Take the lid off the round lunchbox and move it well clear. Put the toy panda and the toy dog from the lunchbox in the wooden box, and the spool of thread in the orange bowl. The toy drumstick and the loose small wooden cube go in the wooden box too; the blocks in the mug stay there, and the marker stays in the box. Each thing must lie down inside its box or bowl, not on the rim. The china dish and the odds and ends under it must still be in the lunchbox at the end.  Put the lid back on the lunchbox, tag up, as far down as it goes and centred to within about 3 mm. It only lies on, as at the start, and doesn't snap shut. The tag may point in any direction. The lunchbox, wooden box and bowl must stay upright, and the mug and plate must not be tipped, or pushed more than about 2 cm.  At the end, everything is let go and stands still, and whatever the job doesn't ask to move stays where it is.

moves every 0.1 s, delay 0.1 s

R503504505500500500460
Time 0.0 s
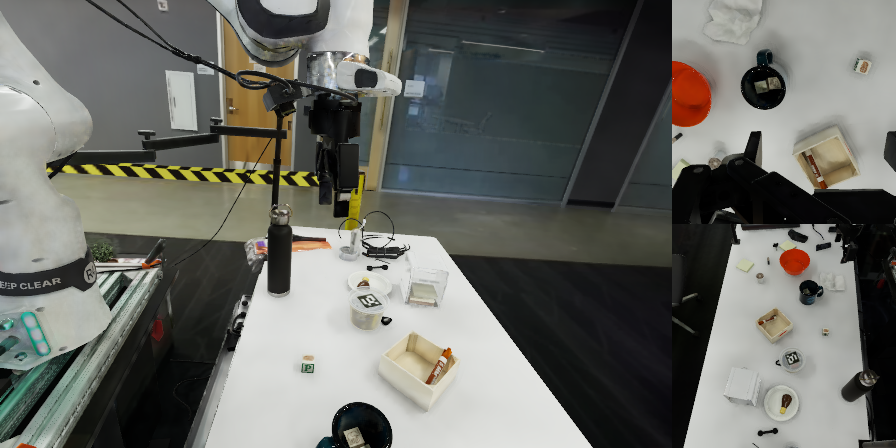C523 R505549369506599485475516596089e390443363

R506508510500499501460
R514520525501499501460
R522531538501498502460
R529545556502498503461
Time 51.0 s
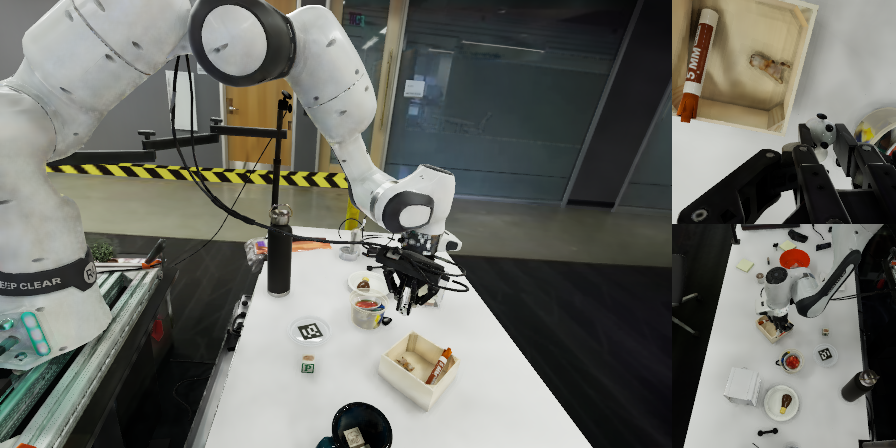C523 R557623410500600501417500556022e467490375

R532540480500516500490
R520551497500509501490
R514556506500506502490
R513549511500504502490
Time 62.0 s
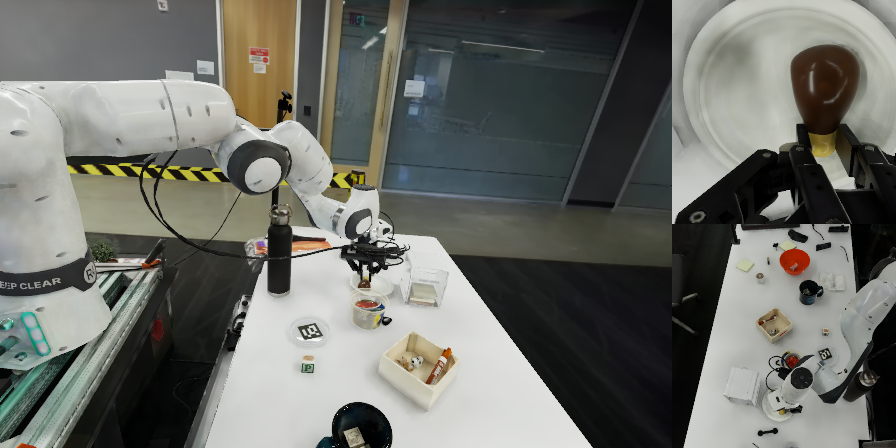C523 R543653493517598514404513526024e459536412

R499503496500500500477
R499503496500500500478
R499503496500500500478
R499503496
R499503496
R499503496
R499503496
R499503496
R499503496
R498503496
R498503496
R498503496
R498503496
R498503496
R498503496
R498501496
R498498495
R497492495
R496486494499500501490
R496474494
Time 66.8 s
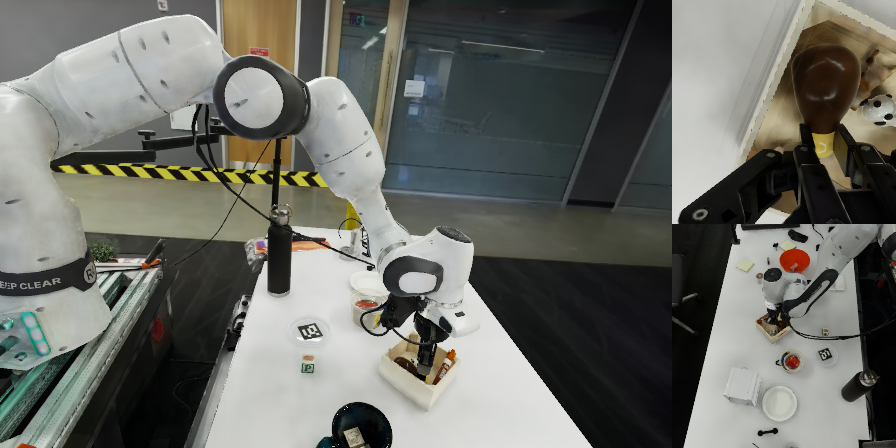C523 R565648389502600498536501593021e473509379

R496502505501503502490
R495498504501503501490
R492496504501503501490
R492495504501503501490
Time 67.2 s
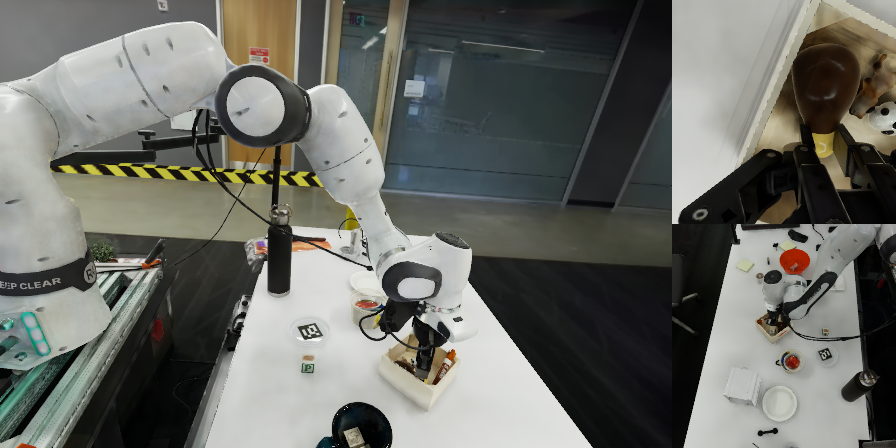C523 R565651389502600498536501593021e473511379

R493495504501503501490
R493495504501503501490
R493495504501503501490
R493495504501503501490
R493495504501503501490
R493494503501503501490
R494494502
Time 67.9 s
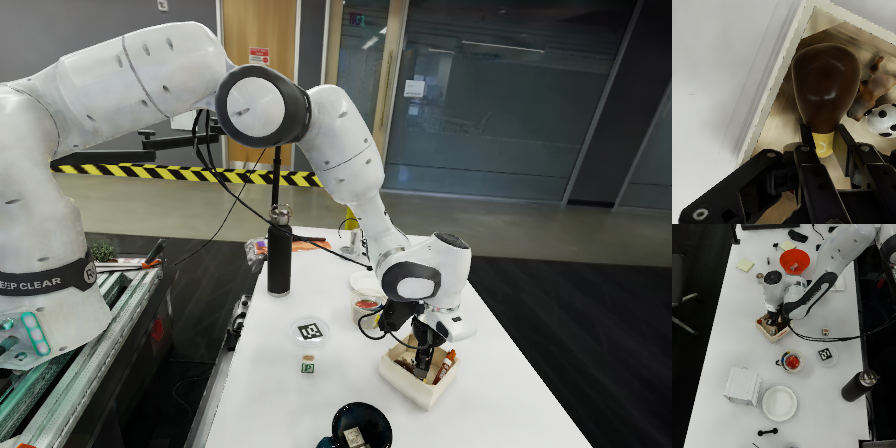C523 R564651390501600499537501593021e473511379

R495493500
R496493499
R498495499
R499497499
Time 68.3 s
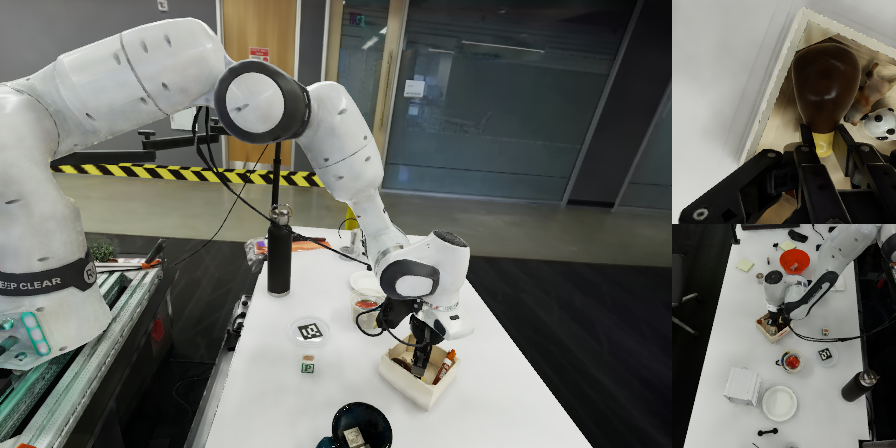C523 R563650390501600499538501592021e473510379

hold
hold
hold
hold
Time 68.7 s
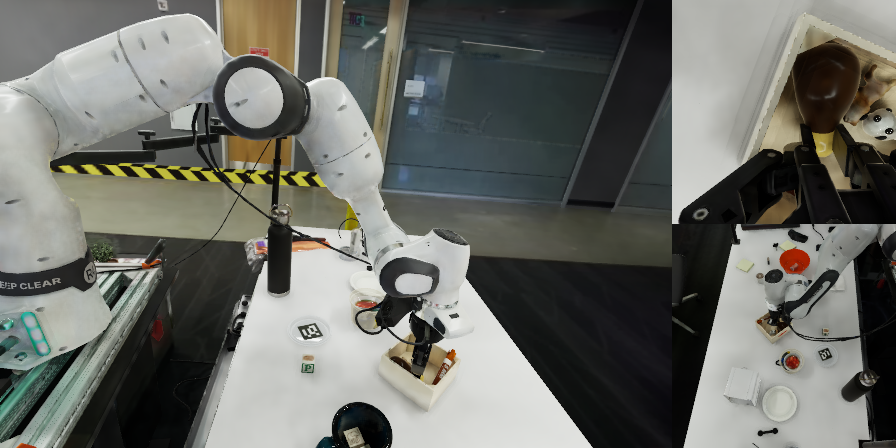C523 R563649390500600499539501592021e473509379

hold
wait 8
R501501500500499500514
R501501500500499500509
R501501500500499500509
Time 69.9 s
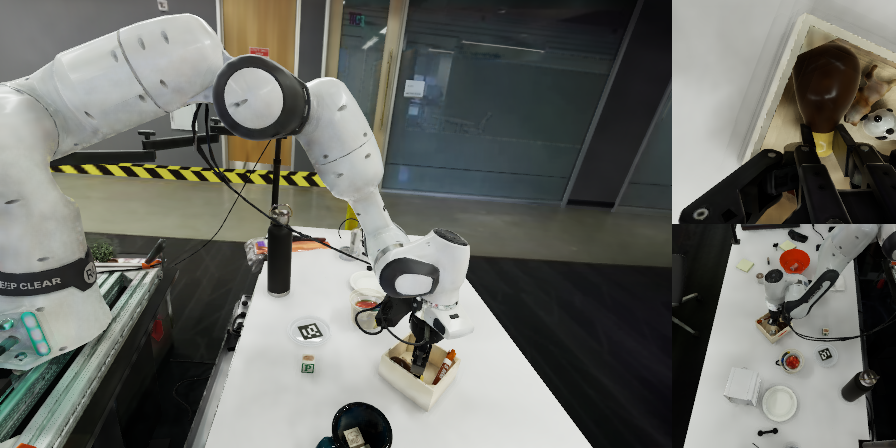C523 R563649390500600499539500592024e473509379

hold
R501499500
R501496500
R501491500
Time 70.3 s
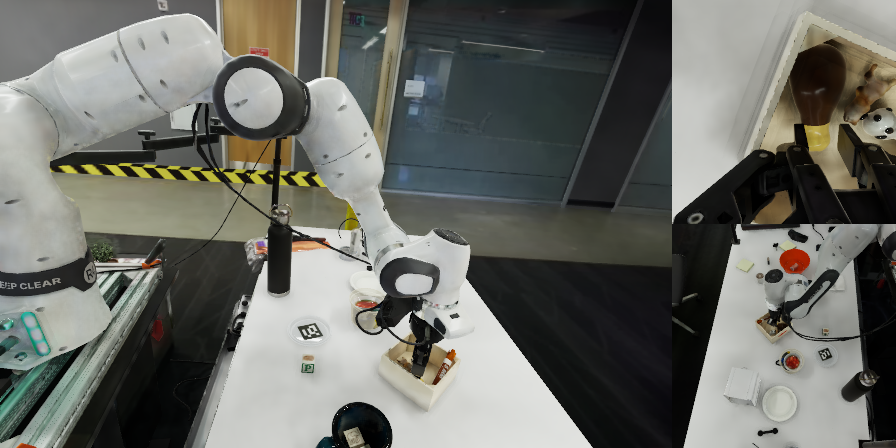C523 R563649390501600499538500592029e473509379

R500485500500500499500
R501475500
R501466500500500498500
R500455499500499497500
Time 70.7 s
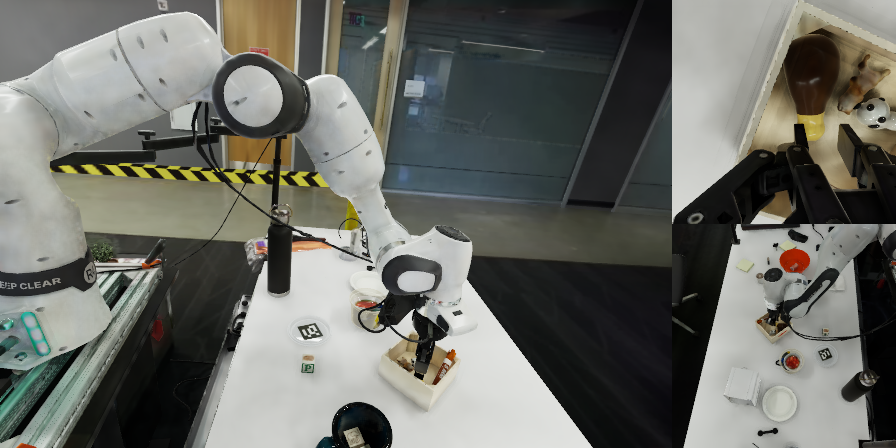C523 R565646390502600500538499592029e473507378

R496447499501499497500
R480446499501496495500
R465448500500494494500
R437457502500490494500
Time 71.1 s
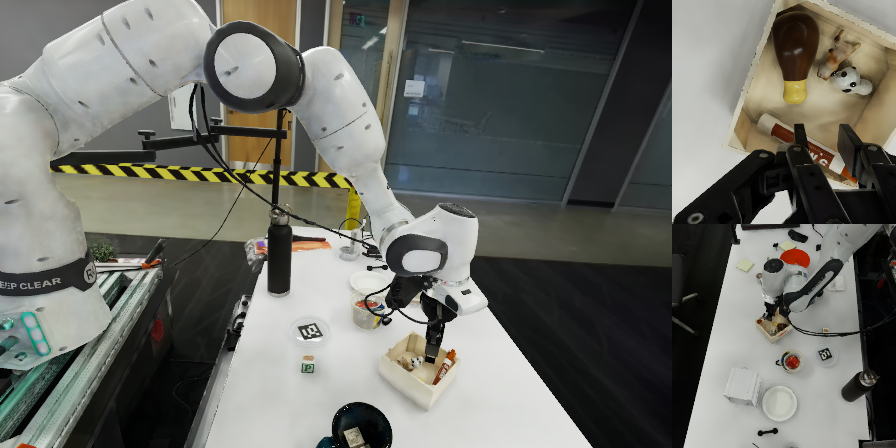C523 R568634391509600501536496593029e470498378

R414465504500488494500
R394474505499486495500
R383480503498485496500
R380486502498485498500
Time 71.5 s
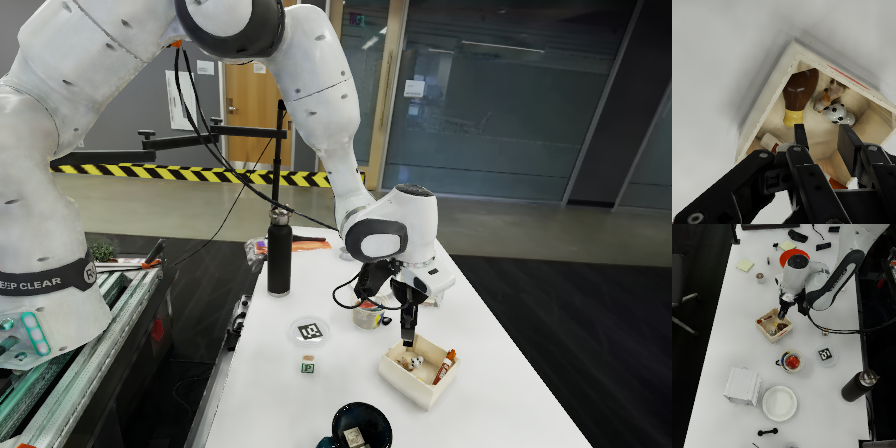C523 R551627394517599503524493597029e462482378

R382490501498485501500
R397497499497486504500
R412503498496488507500
R435510497496491508500
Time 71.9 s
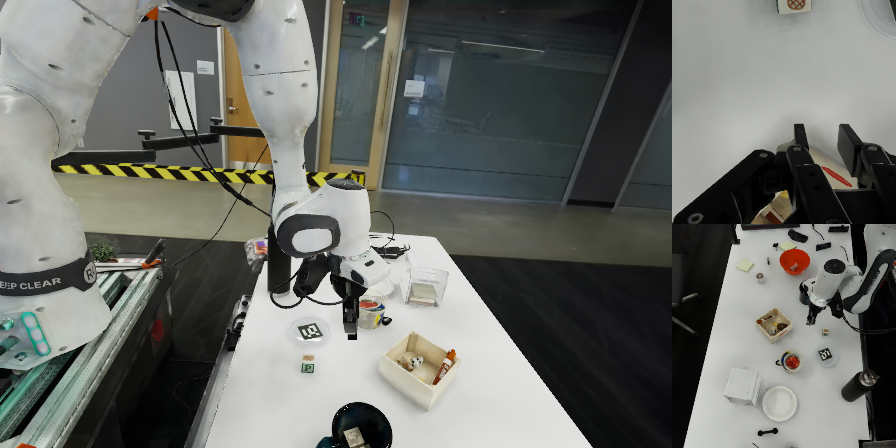C523 R520629396515599504508495600029e455472378

R452516497497494507500
R470517495497497505500
R481519494498499504500
R489516494498500503500
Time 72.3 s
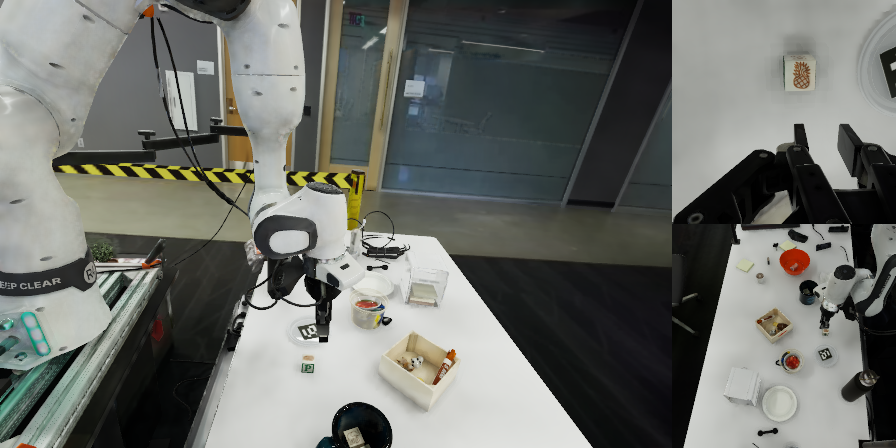C523 R507633397508600502501498600029e454471380

R494513494
R495509494
R493505493
R494503494
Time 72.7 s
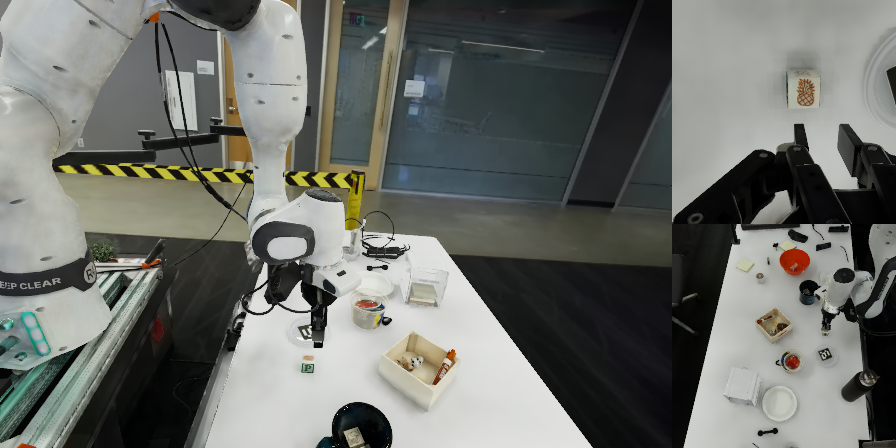C523 R505636396505600502501498600029e455473380

R494502494
R495501494
R495501494
R495501494
R495501494
R495500494
R497500494
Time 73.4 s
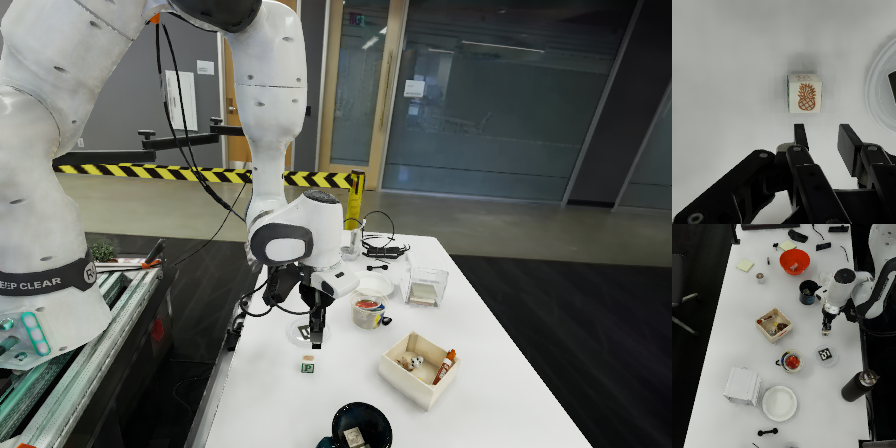C523 R504637396505600502501498600029e455473381

R498499496
R500499498
hold
hold
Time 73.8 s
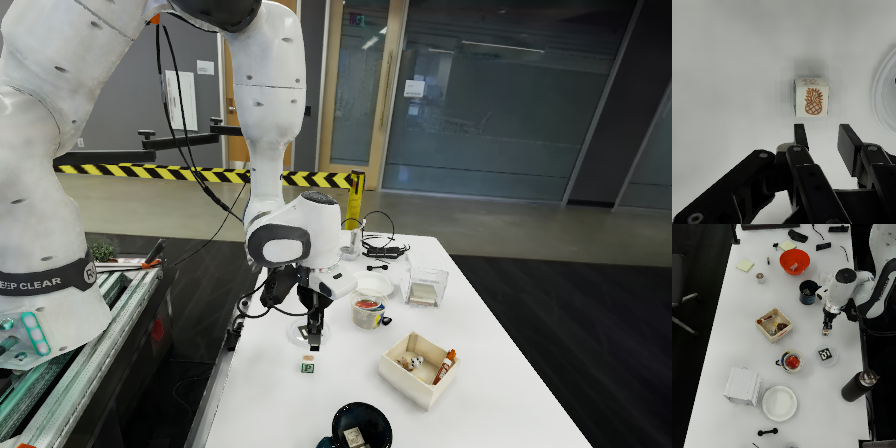C523 R503637395505600501501499600029e455473381

hold
hold
hold
R499503500500500501519
R498507500500499502519
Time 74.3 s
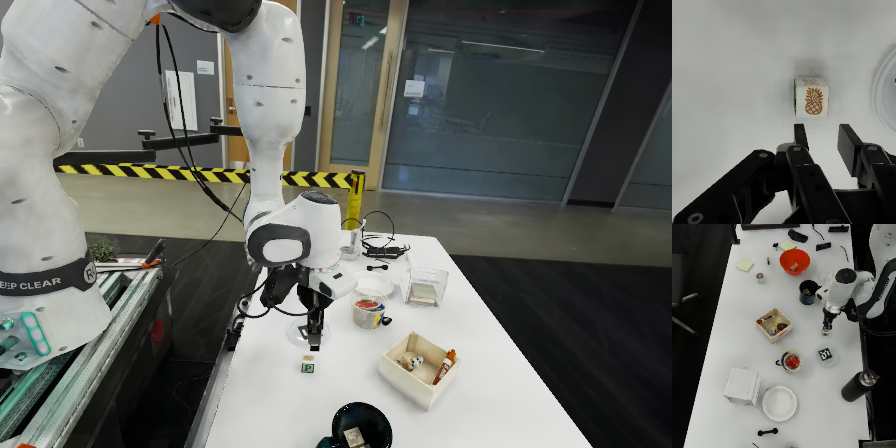C523 R503637395506600501501499600030e455474381

R497518501499498503516
R496528501499497505506
R497535501499498505500
R500538501499498505500
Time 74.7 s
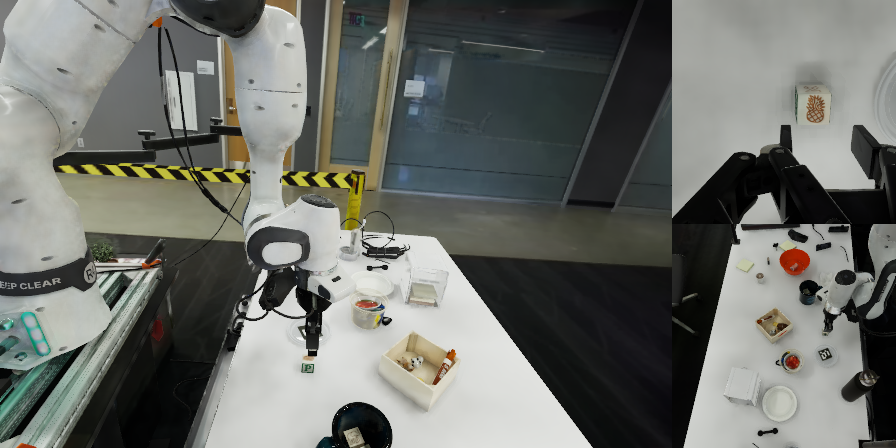C523 R502640395504600500500500600048e457475382

R502534502499499504500
R503529502499499503500
R503522503500499503500
R503517502
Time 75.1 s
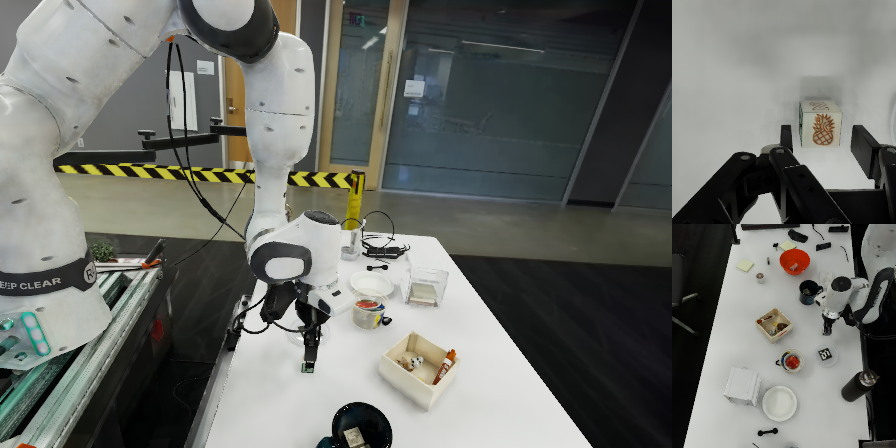C523 R501648394501600499500501600048e461482383

R500512501
R495508500
R496506500
R497505500
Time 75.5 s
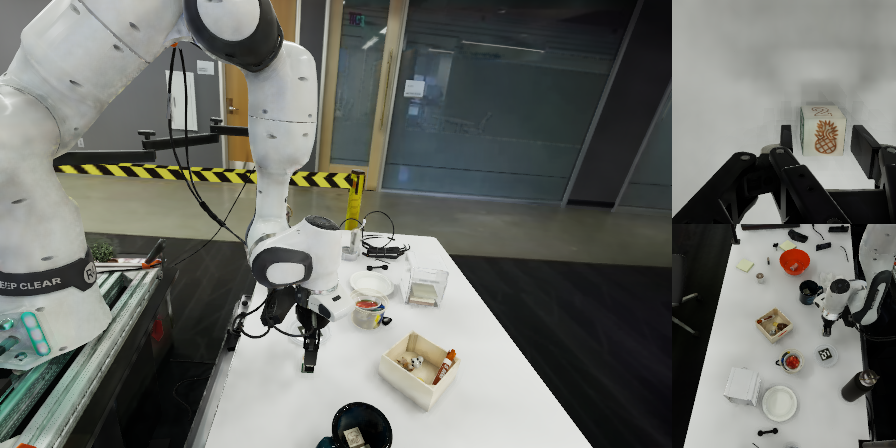C523 R501650394500600499500501600048e462484383

R497505501
R497505501
R497505501
R498504501
R499503501
R501502502
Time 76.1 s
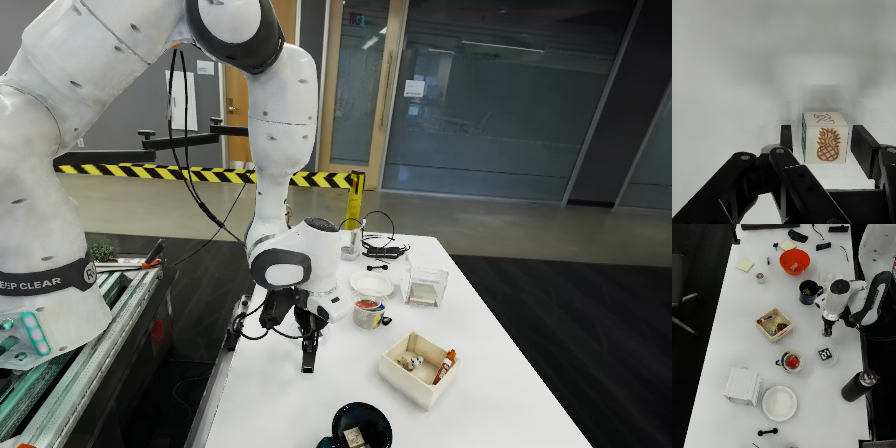C523 R500651394499600499499501600048e462484383

R502501502
R502500502
R502500501
hold
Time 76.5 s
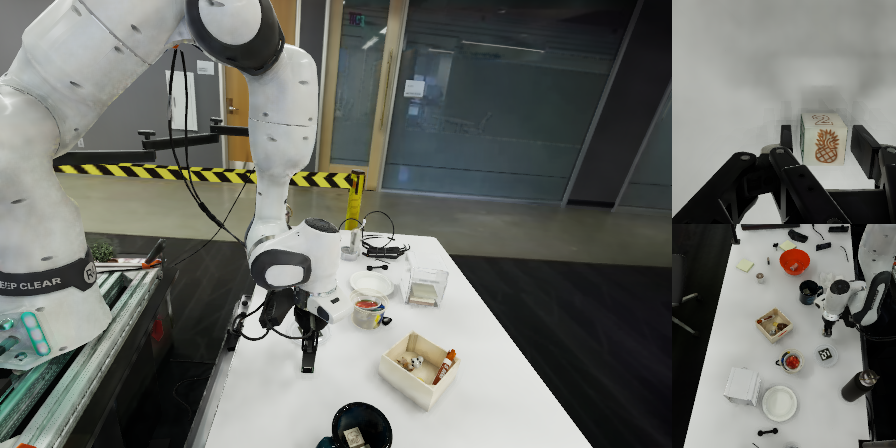C523 R500651394499600499499501600048e463485383

hold
hold
R500500500499499500460
R500500500499499500460
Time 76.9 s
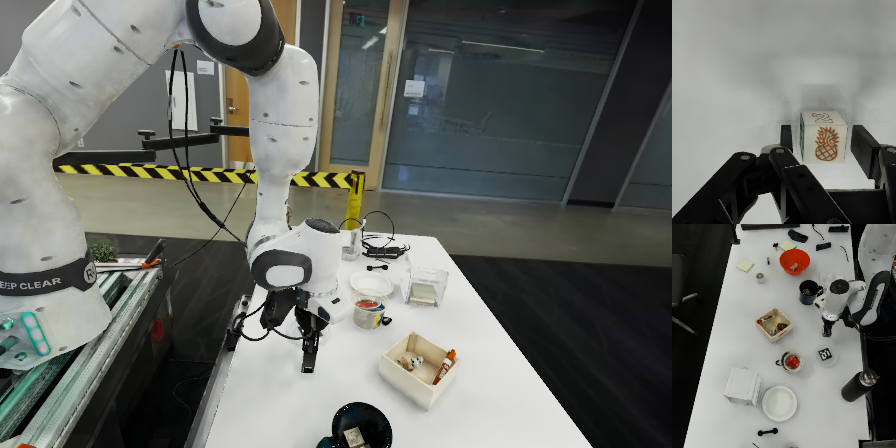C523 R500651395499600499499501600047e463485383

R500500500499500500460
R500500500499500500466
R500500500499500500471
R500500500499500500471
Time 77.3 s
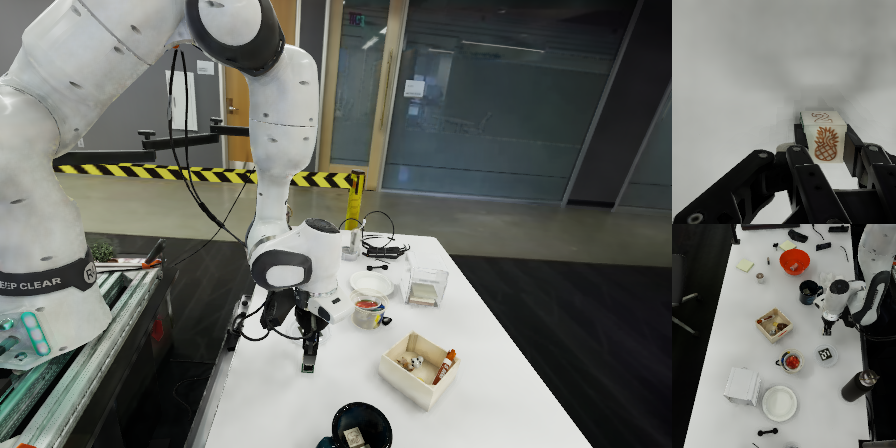C523 R500651395499600500499500600030e463485383

R499500499499500500471
hold
hold
hold
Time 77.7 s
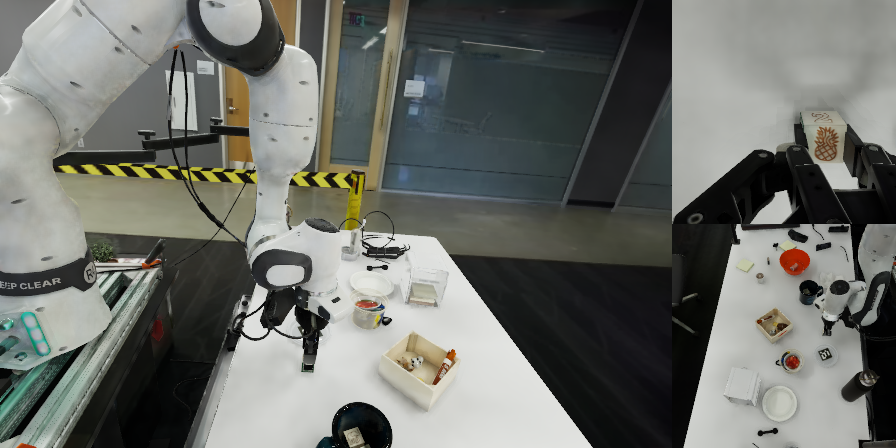C523 R500651395499600499498501600030e463485383

hold
hold
hold
hold
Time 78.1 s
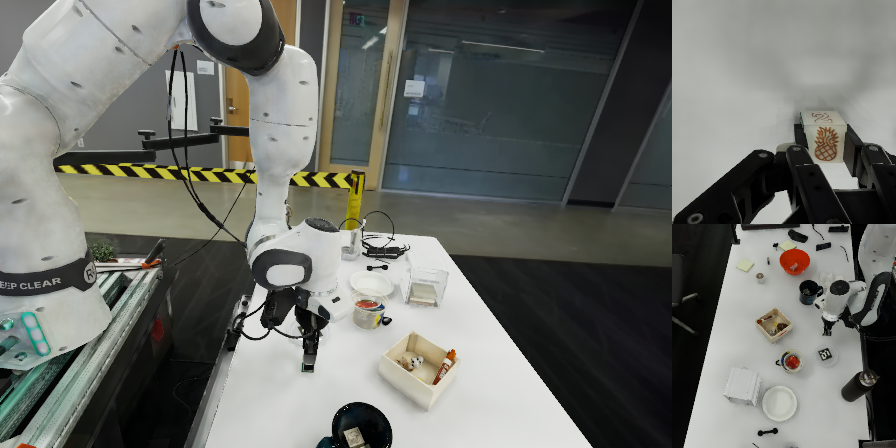C523 R500651395499600499498501600030e462485384

hold
R499497499
R498495499
R497488499500500499490
R496482499
R496470499501500498490
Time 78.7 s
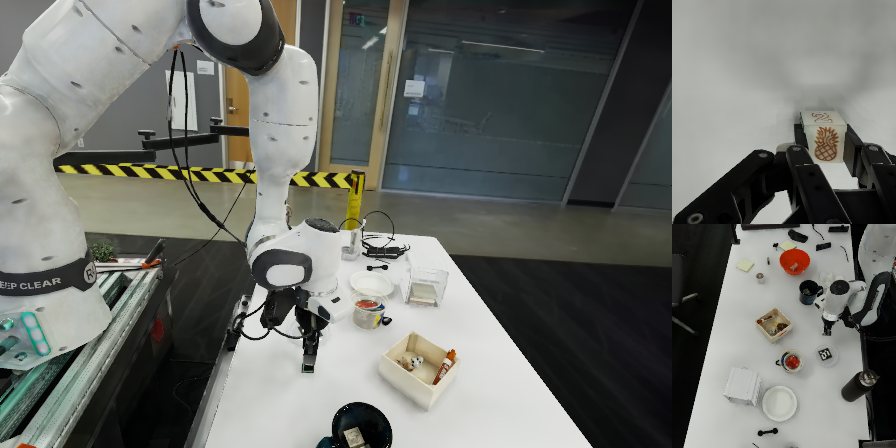C523 R500651394500600498499502600030e462484384

R497460501502500497490
R502446503502504498490
R506436503501508499490
R522431503501515502490
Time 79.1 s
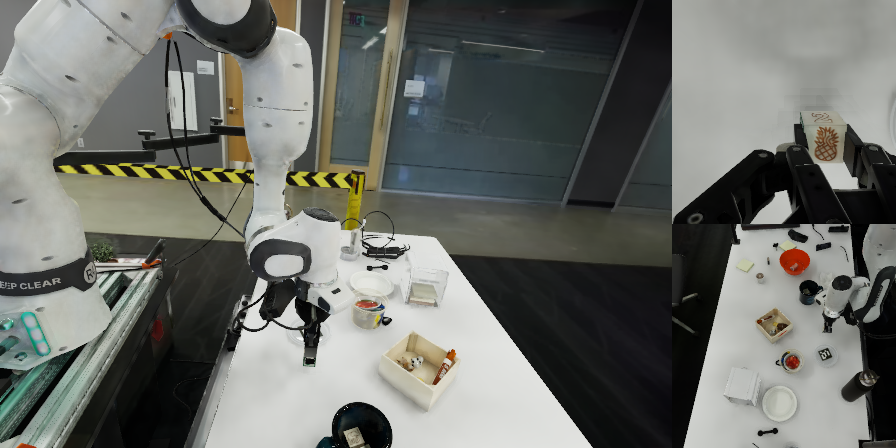C523 R501644394501600499501501600030e459479383

R537429503500520504490
R559440504500526505490
R577452506499530506490
R589472508499532506490
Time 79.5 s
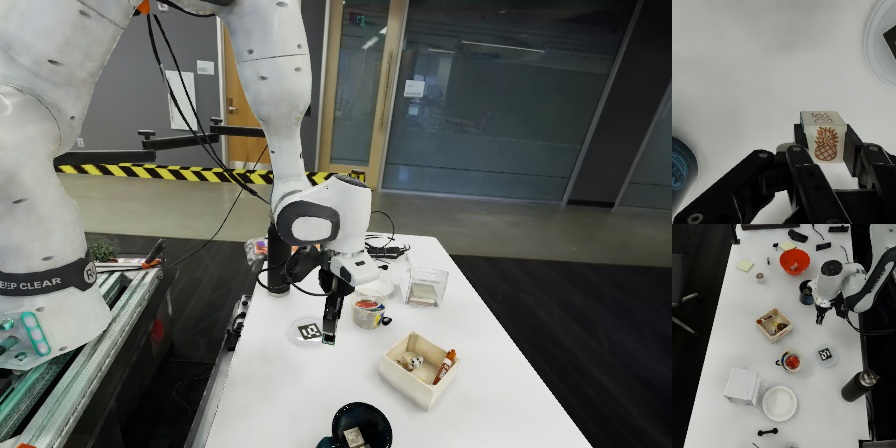C523 R514626393498600497522503598030e452469380

R595488509499533505490
R600505511500531501490
R603518512501530497490
R597531512502525494490
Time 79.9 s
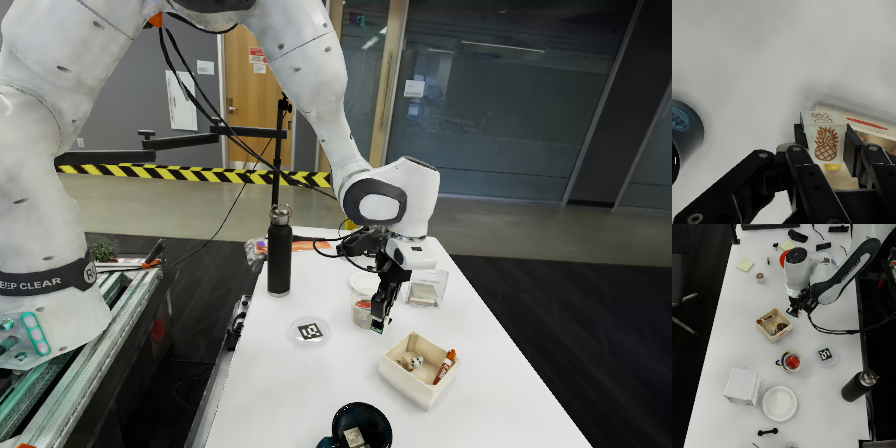C523 R541617393495600497553505585030e456475381

R591538513502520493490
R567546512502513496490
R547550511503508498490
R529552510503504500490
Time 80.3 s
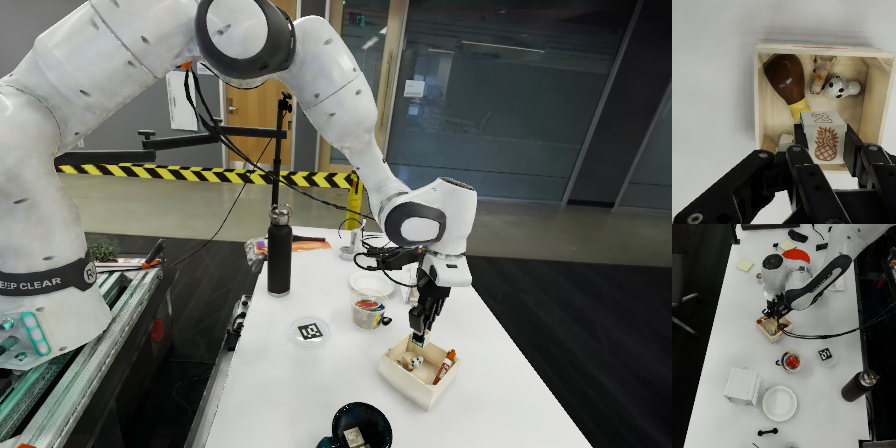C523 R564627394501600497569502573030e466493384

R519551508503502501490
R515544506503502501490
R515536505504501501490
R515526505504501500490
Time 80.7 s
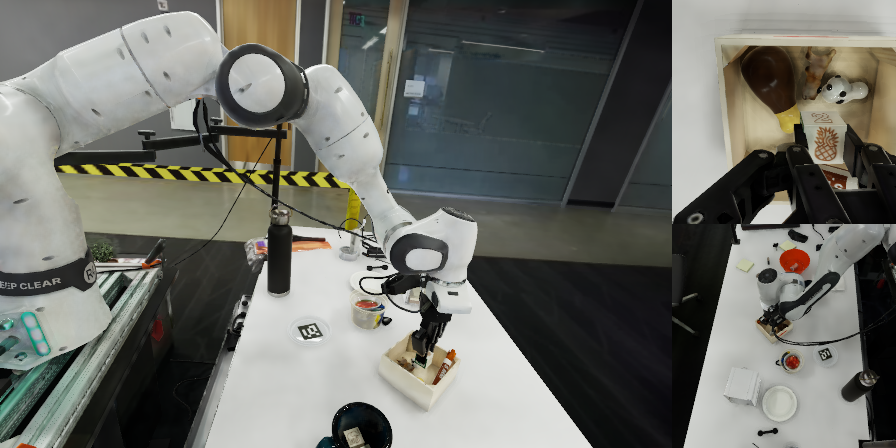C523 R567642394500600495570503572030e471508385

R515518505505501500490
R512511506505501500490
R510507506505501500490
R506504507505501500490
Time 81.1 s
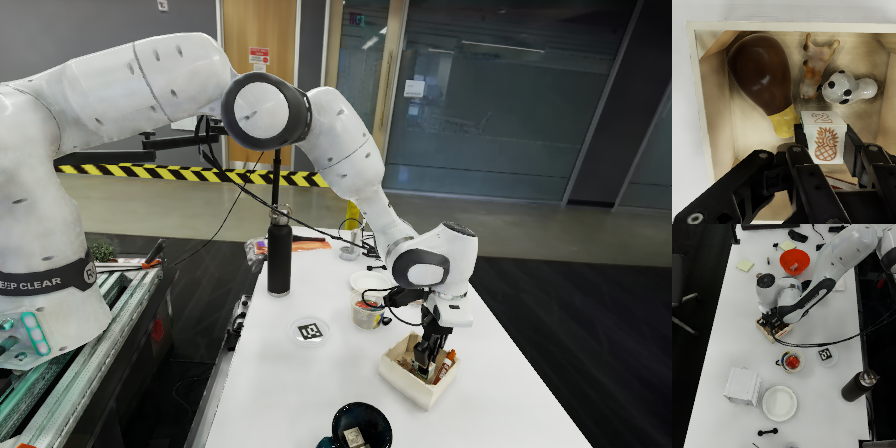C523 R570648393501600495570503572030e473515384

R502501507505501501490
R502500507505501501490
R502499507505501501490
R502499507505501501490
R502499507505501501490
R502499507505501501490
R502499507505501501490
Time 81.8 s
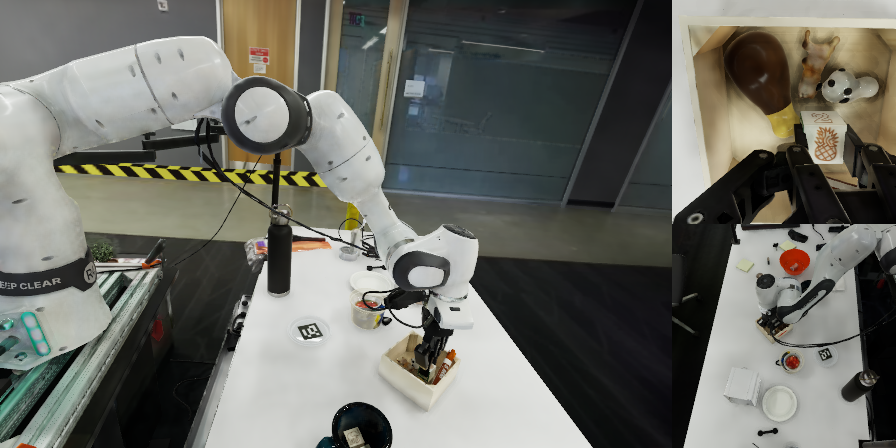C523 R570649393501600495570503571030e473516384

R502500507505501501490
R502500505503500500490
R501501503
R500501502
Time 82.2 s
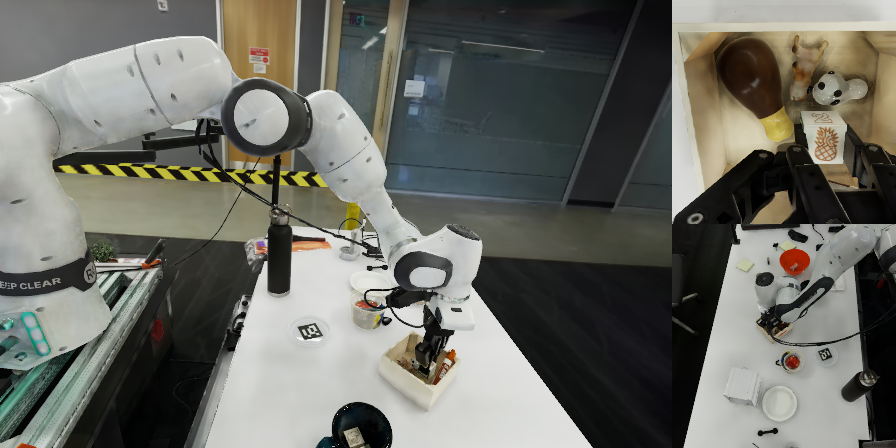C523 R571648395500600499571501570030e473516383

hold
hold
hold
R501500499500500500514
